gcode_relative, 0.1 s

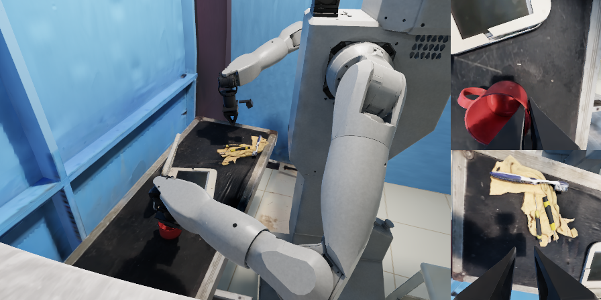R 372 -355 134, -14 -1 -99, -5 100 0, 28. L 474 245 66, -7 -25 -97, -98 22 1, 6. Camera 234 882 824, 11 -82 -56, -99 -14 0

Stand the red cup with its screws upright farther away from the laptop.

T1 G91 G1 X0.0 Y0.0 Z0.0 A0.0 B0.0 C0.0 S29.2
T2 G91 G1 X12.4 Y10.0 Z0.6 A0.1 B-0.1 C0.0 S0.0
